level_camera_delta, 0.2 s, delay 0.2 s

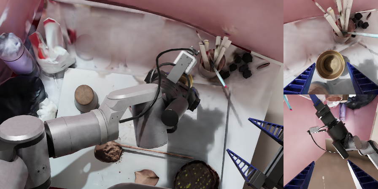R 206 966 148, -80 0 60, -60 0 -80, 79. L 97 1159 317, 33 81 49, 83 0 -55, 75. Camera 1230, 0 97 24, 100 0 0

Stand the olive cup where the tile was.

R500500500500500500501 L498486493500500500501
